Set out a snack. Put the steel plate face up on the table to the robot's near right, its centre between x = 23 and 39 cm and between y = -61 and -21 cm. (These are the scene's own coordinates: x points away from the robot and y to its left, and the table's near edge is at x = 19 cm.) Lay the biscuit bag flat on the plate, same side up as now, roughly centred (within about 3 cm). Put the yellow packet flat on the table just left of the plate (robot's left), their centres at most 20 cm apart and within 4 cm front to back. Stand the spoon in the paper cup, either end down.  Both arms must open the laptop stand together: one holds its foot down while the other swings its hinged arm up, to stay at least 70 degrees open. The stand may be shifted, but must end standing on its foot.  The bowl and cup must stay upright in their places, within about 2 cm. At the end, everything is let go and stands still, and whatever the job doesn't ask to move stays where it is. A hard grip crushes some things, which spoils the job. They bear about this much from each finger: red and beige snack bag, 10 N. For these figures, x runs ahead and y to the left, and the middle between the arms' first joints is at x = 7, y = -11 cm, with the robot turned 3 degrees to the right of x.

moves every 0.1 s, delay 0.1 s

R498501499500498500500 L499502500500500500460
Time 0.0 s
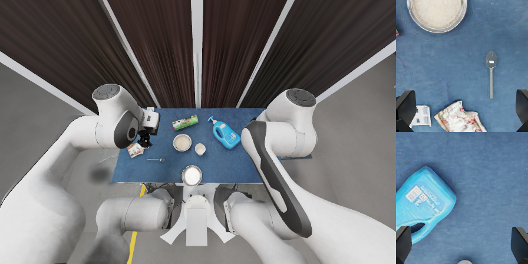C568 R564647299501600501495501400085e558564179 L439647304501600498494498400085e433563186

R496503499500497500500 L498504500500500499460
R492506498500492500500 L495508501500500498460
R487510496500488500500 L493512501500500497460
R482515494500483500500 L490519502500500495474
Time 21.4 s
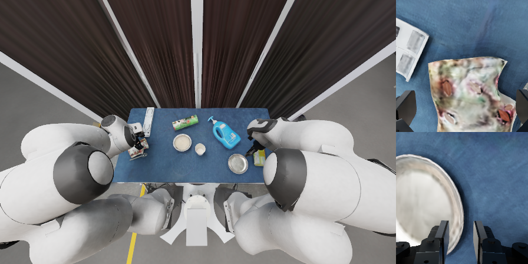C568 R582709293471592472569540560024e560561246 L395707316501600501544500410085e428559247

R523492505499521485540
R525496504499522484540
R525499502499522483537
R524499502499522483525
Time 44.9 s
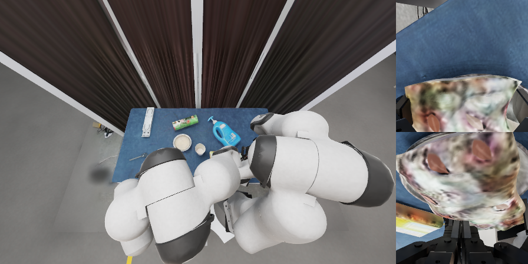C568 R567705281444568453565501424001e554566257 L564719267502600504414500550080e485575242

hold
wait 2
R501501500 L498499500500500500505
R501502500 L498499500500500500505
R501505500
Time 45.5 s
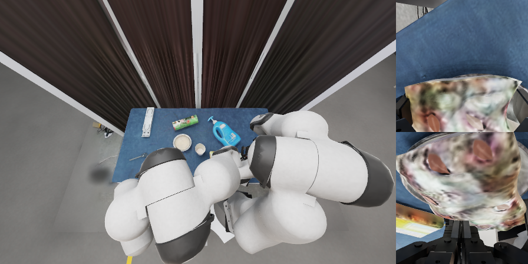C568 R567705281444568453565500424001e554566257 L564719267502600504414500550083e485575242

R501507499
R501508499 L498498500
R502509499 L498496500
R504508499 L498492500
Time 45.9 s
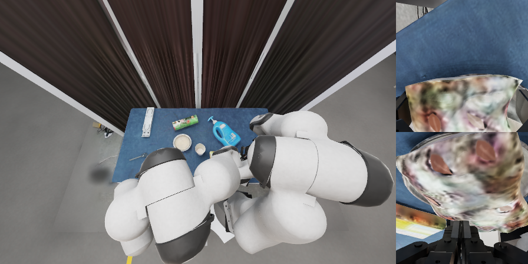C568 R566706281443568454564501423001e554566257 L564719267502600504414500550085e485575242

R505507499 L498489500
R506507498 L498483500
R506506498 L498478500
R506506498 L498472499
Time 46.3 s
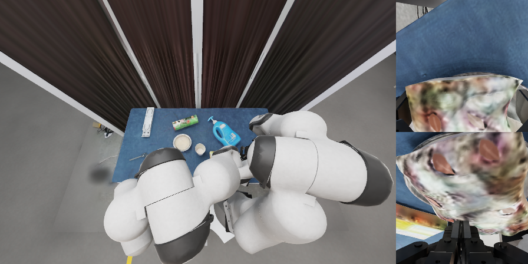C568 R566706281443568454564501423001e554566257 L564718267502600504413500550085e484574242

R506506498 L498467498
R506506498 L497465497
R506506499 L497464497
R506504499 L497467497
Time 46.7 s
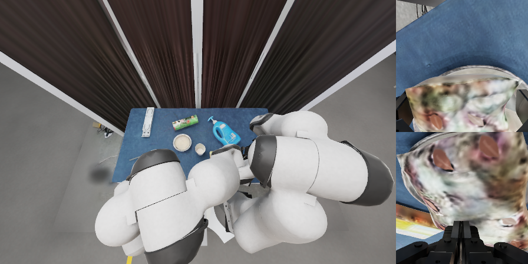C568 R566706281443568454563501422001e555566257 L564712268501600505414499550085e481572241

R506503499 L497469497
R508498501 L497475497
R510492503 L496483495
R510491504 L495492494
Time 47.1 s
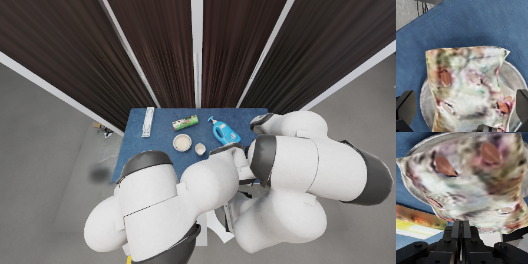C568 R566706281443568454563501422001e555566257 L565705269502600506413499550085e477569239

R511487505 L494497493
R512484505 L495499493497501500500
R511482504 L496498493
R510481504 L497497494
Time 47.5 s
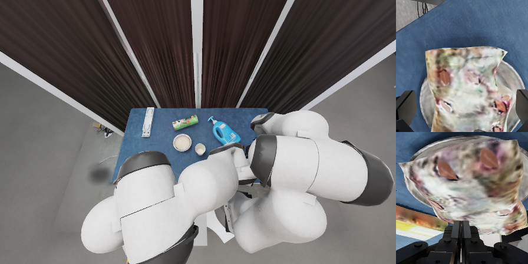C568 R568706282443569455563501422001e555566257 L564704268502600506413499550085e476568239

R508481503 L497496496
R507481503 L498496498
R507480503 L498497500
R506480503
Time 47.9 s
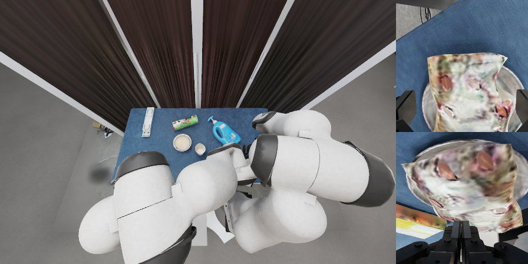C568 R570704283444569454564501423001e555566257 L564704267502600504414500551085e475568239

R505482502
R504483501
R503485500 L501502500
R503485499 L501502500
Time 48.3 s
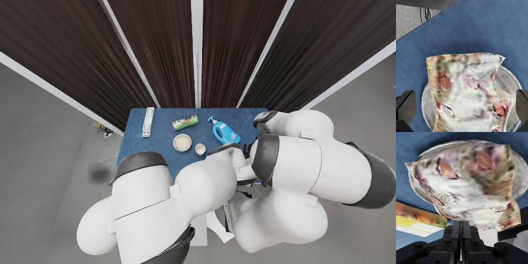C568 R571703284444569454564502423001e556566256 L563703267502600504414500551085e475567238

R502486499 L501502500
R502487501 L501502500
R500491501 L502502500
R500495501 L502502500
